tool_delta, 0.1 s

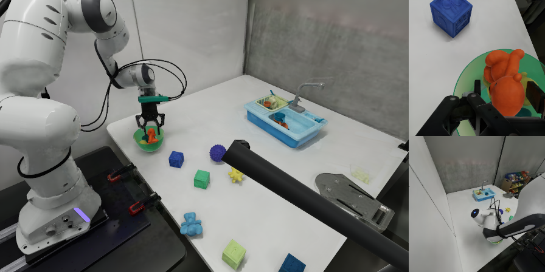R -258 657 831, 10 81 -58, -91 -16 -38, 61. Camera 752, 0 63 78, 100 0 0

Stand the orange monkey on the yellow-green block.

R497502504502497503499
